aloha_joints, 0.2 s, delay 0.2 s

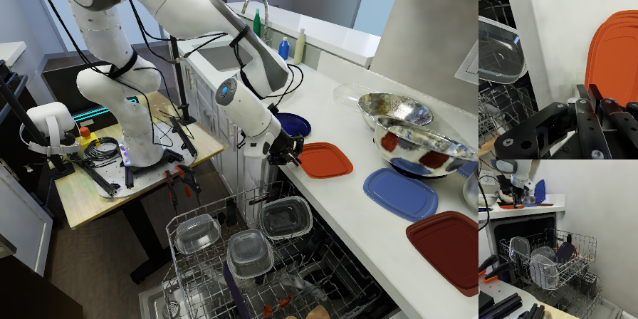R joints -17 14 47 -132 71 167 -12, 537 310 24, 30 57 -76, 36 67 65, 7. Camera 833 -186 517, -57 49 -66, 65 76 0
[-0.299, 0.253, 0.829, -2.299, 1.238, 2.923, -0.206, 0.08]

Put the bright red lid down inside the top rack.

[-0.303, 0.228, 0.825, -2.302, 1.211, 2.902, -0.167, 0.00]
